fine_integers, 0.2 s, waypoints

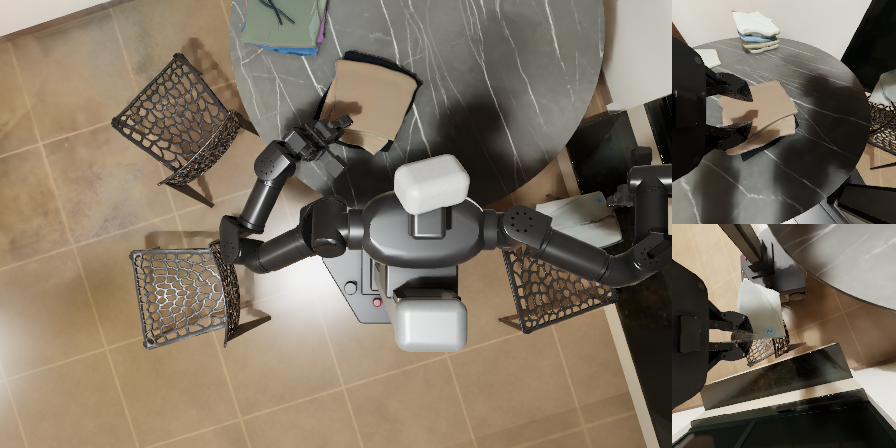R 71 -655 120, -18 -2 -98, -5 -100 3, 9. L 305 188 193, 29 -51 -81, -60 57 -57, 38. Camera 37 180 2004, -2 2 -100, 0 -100 -2
7076,-65548,11958,31034,-828,-2786,926,30463,18776,19278,-10828,27047,-9262,3814

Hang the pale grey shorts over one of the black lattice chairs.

8337,-66420,7846,30288,1683,-4302,0,30814,14891,18399,-7290,28198,-7794,3750
